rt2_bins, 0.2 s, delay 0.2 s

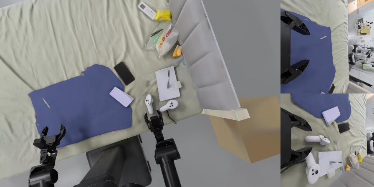R 240 -407 53, 64 -4 -76, -6 -100 0, 66. L 373 218 91, 80 -13 -58, -15 -99 2, 94. Camera 331 -357 1195, 5 -1 -100, -32 -95 0

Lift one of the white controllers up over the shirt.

0 130 128 121 128 128 128 78 128 128 128 128 128 128 0
